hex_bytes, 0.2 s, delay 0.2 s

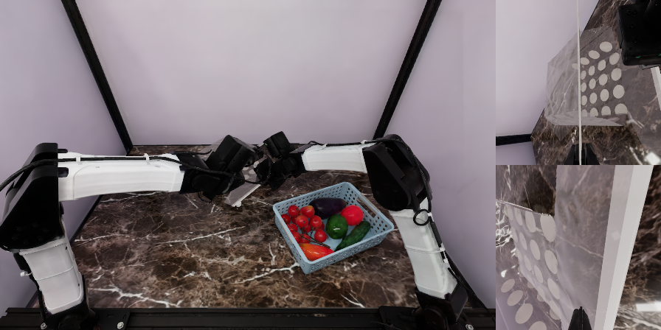R 31 596 621, -49 76 42, 57 64 -51, 0. L -58 453 534, 5 50 86, 49 74 -46, 1. Camera 658, -1 64 77, 100 1 0

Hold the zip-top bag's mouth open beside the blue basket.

8077C17067F97F97E5FFF83D7BE7E07C07E1781FFF
